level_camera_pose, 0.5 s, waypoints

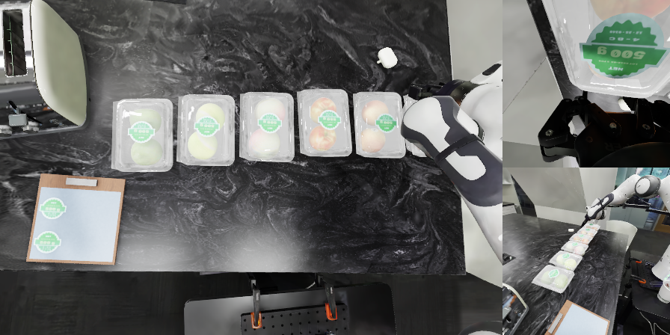R 549 642 310, 16 82 55, -98 19 0, 68. Camera 700, 11 99 13, 99 -11 0
R637661327516582555402519500068

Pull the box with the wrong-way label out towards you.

R638661305516583554402519499068
